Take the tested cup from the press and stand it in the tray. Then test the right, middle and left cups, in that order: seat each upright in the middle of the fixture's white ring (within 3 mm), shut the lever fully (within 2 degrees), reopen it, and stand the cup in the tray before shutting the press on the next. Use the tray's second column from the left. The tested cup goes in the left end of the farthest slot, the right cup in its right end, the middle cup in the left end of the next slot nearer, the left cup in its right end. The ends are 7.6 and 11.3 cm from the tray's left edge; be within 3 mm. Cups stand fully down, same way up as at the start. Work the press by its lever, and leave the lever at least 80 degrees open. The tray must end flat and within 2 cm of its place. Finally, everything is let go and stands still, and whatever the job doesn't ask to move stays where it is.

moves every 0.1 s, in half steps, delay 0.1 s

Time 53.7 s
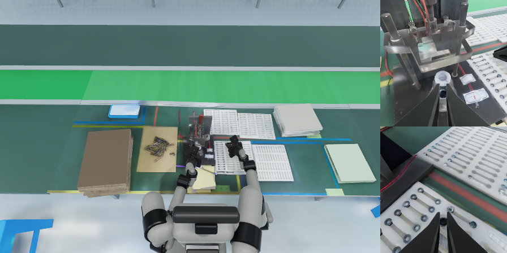C557 R563799409451551571583500556008e583754287 L515777387534538586593500464008e469762266

hold
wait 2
R499508504 L505502512
R496514507 L509502526
R495516509 L513508534
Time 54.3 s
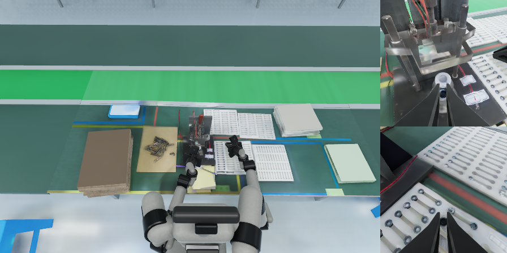C557 R562800410451550571582500557008e582754287 L516777389534538586593500464008e470762268

R499514507 L514510533
R501510508 L509516523
R502508507 L503516515
R502504504 L501516508
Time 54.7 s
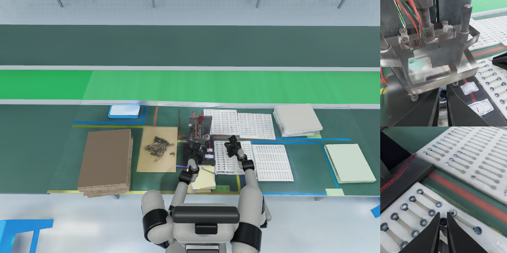C557 R561802411451550571582500557008e581754289 L518779394534537586593500464008e472763272

L502516504
R503502500 L500514503
R504502501 L499512502
R504502501 L500512500
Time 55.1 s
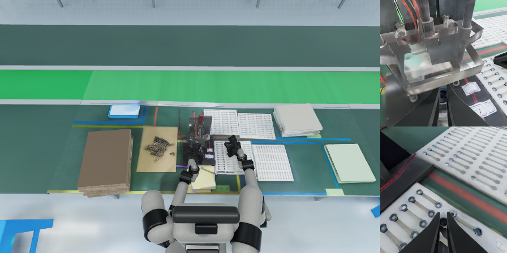C557 R561802411451550571582500557008e581754289 L518781395534536587593500464008e472763273

R504502501 L500510500
L500510500
L498512499
L498512499
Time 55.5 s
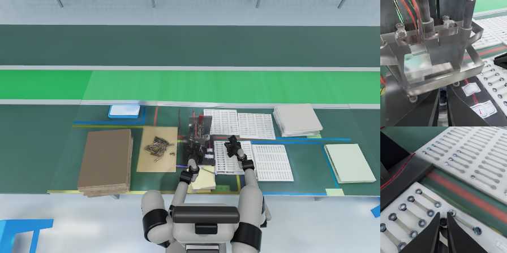C557 R562802411451550571582500557008e581754289 L518781395534536587593500464008e472763273

L498510499
L498508499
L498508499
L498508499
R500500500500500500514 L498508499498500499514
R500500500500500500514 L498508499498500499514
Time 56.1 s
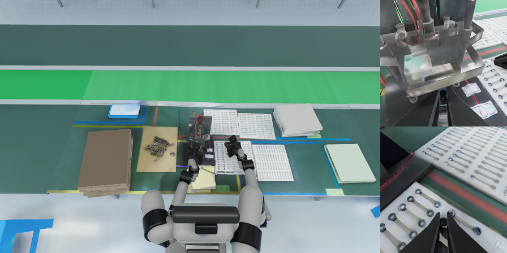C557 R562802411451550571582500557011e581754289 L518781395534536587593500463011e472763273

R500500500500500500510 L498508499499500502510
L496506499
L496506499
L497506497
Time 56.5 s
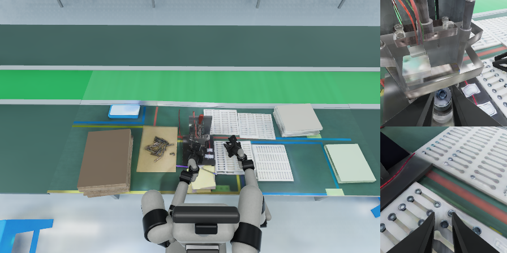C557 R562802411451550571582500557020e581754289 L519781395535536587593500463020e472763273

L498506499
L497504500
L497504500
L497492495
L495482491
L490474478
L487470466
L493478465
